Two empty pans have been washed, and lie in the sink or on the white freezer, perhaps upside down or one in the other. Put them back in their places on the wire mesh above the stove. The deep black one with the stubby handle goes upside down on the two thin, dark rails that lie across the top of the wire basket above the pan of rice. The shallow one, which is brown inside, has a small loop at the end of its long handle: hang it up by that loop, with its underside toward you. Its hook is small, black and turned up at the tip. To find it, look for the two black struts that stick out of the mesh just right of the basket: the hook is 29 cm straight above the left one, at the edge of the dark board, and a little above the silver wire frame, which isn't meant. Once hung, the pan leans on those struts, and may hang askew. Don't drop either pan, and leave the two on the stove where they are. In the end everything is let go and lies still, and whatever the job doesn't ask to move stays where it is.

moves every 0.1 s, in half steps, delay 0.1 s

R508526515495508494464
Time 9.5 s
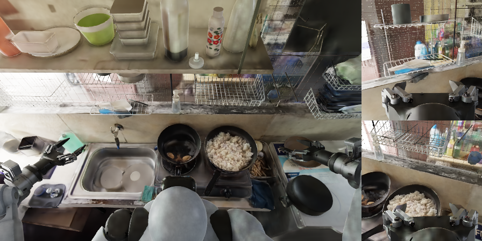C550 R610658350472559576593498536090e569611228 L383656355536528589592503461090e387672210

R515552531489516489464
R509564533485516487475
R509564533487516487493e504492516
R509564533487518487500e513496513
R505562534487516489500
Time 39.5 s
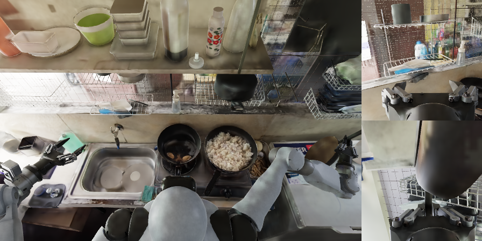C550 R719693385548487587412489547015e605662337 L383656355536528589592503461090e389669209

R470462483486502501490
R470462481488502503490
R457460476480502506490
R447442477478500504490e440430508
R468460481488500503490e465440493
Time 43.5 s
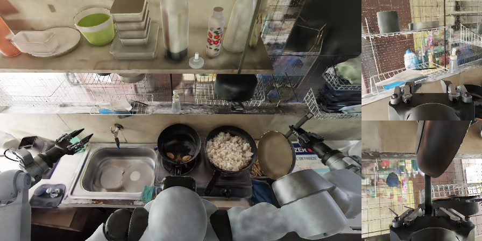C550 R613651370468519593405492468014e562596271 L394654369550520584585507448056e376674222

R454484503506486499490e521510430 L524494536506510499500
R452476503508486501490 L527494531506510499500e468526545
R438476504510480501490 L542490540508512499500e462532560
R424480504510474501490e533518444 L557488547508516497500
R454486503508484501490e536520438 L533494529506510499500
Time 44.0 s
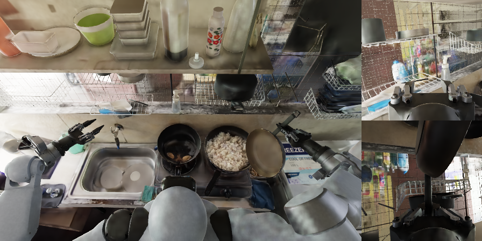C550 R597648370451514586413494451014e567599259 L405652380561513578578510438056e366679237

R452476505510488503490 L536494519504508500500
R438478506508484501490 L550488519506508499500
R422480506508480501490e528522455 L570484521508512499500e479518548
R450482505508488501490e537528446 L547488511504508502500e486518538
R448478505510488501490 L547490503502506502500
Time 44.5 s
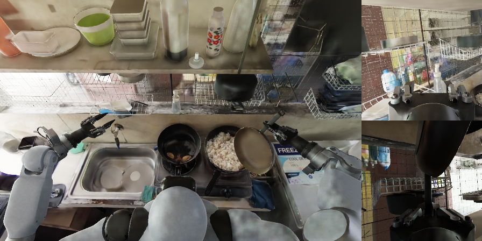C550 R585646371441510580419495441014e573602250 L416649384566510574573512433056e362681245

R437480508508488501490 L556484500504506500500
R425482510508486501490e518516476 L574484499504508500500
R450484507508492501490e523520472 L550490499
R448482507508492501490 L550488495502506502500
R435482513506492501490 L560482496504506500500
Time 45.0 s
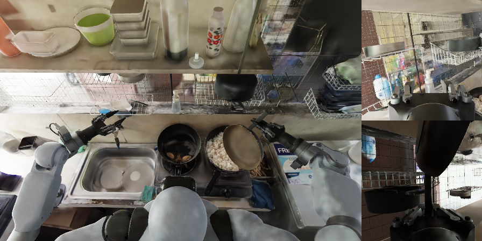C550 R569643374433505575425498433014e577606245 L431645385569507572570514430056e360682252

R423482514508492501490 L574482493504506500500
R451488511506496499490e503504494 L550490493
R451490513504496502490e503504494 L550488493502506502500
R439484516506498501490 L560484496504506500500
R423484518508498501490 L574482495504508500500
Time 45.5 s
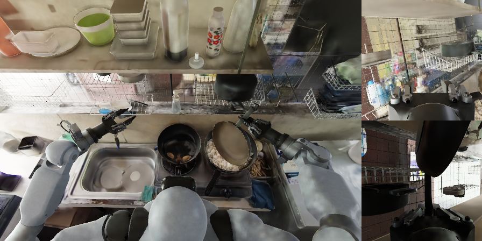C550 R554640377431501573427501431014e577606244 L446641384573505569567515428056e358683260

R449490511 L550488495502504502500e494510539
R451492511e504504496 L548488493504504502500
R442488522504504502490e504502496 L562484494504506500500
R423484518508502503490 L574486493504508500500
R447488511506500501490 L548490495
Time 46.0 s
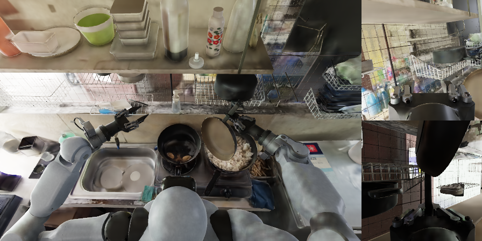C550 R541639382433498574426502433014e576605245 L459638383575503566565517426056e356683270

R451492513504502500490 L548488495502504502500
R444488524504506502490e500498504 L562482496502506500500
R426490523506504501490e507500507 L573482491504508500500
R447492513 L548488493
R449490511504504502490 L547488491504504502500
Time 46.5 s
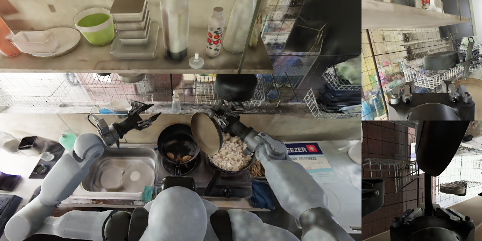C550 R527639386434497575424503434014e575604247 L473635382578502563562518423056e357680284

R444486524506508501490 L560484494504506502500
R430488519506504499490e506494521 L569484491504508502500
R449494513e524502516 L546488495e508474535
R457488508504502502490 L538490494502504500500e506472523
R461488514504504502490 L536492498
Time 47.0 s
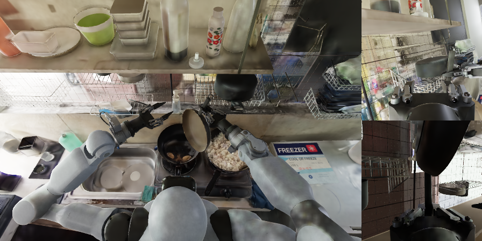C550 R516638391439495579420503440014e575603251 L485631382580500560559521422056e358677295

R463488510e510498521 L536494496
R471490509504502502490e522502518 L530494497502504500500
R477486506506502501490 L524494498
R478486504 L516496500
R484488506e517504510 L514498501
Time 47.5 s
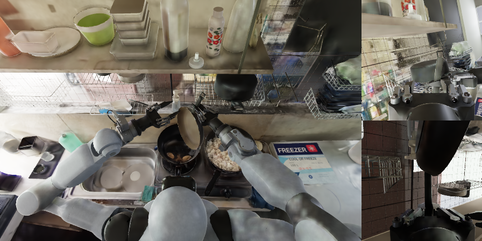C550 R509638393441494580420504441014e576602255 L492630381581499558557521421056e360673301

R488486505504502502490e525506512 L512498499
R488484503 L512496499502502502500e502484504
R484486504 L514496499e502482502
R486484505 L512496501
R492482503e519506508 L508498499
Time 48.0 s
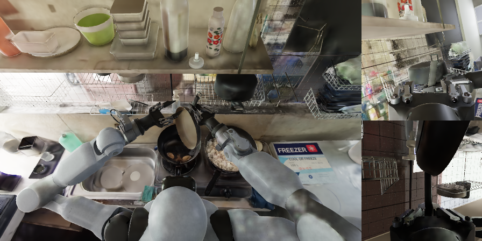C550 R506638394441494581419504441014e578602258 L495629381582499558556522420056e361671302

R498484502e520506504
R498486500
R498486500
R498484500
R498484500
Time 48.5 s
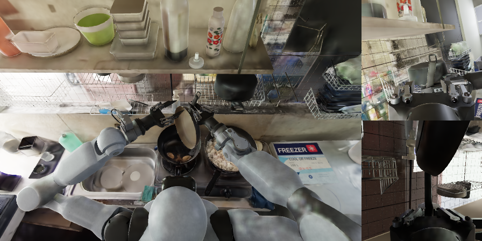C550 R505638395441493581419504442014e579602259 L496629381582499558556522420056e361671303

R500488500
R500492500
R500494500
R500496500
hold
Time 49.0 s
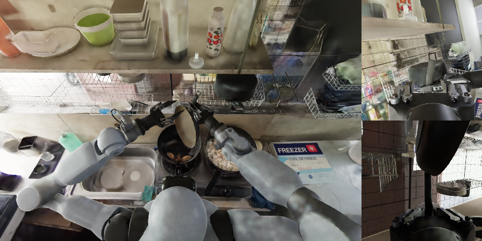C550 R505636395441492581419505441014e579602259 L496629381582499558556522420056e361671303

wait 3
L503528512506502499490
L508554523510504499490
L511578529508506501494
L506548518
L508548521502502502500
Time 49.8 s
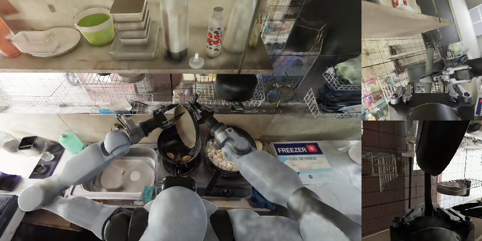C550 R505636395441492581419505442014e579602259 L498639385584494555554528421047e361674303

L515552527510504501500
L519568530508506501500
L525542530
L531520529
L528504523
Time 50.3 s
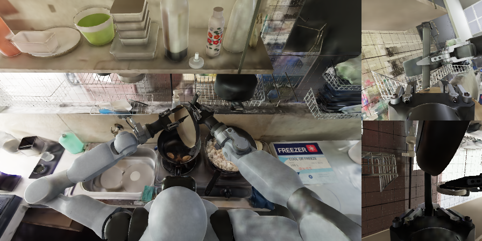C550 R505636395441492581419505442014e579602259 L504648392585492552551533421047e363675308

L514502515
L511500511
L513500513
L515500513
L511500513
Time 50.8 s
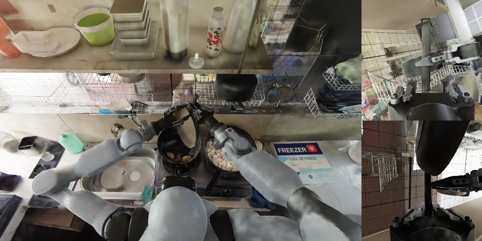C550 R505636395441492581419505442014e579602259 L508648394585491552551532421047e365674314

L509502511
L507502509
L509502509
L509502511
L505502508
